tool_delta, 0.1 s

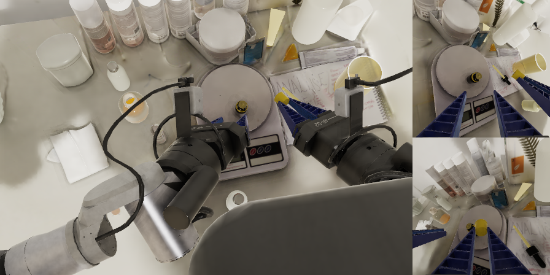R 145 756 232, -58 40 71, 81 41 43, 21. L 46 764 204, 39 65 65, 87 -49 -4, 46. Camera 895, 0 98 22, 100 0 0

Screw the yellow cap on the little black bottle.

R511500499496484494479 L490490500503507513501
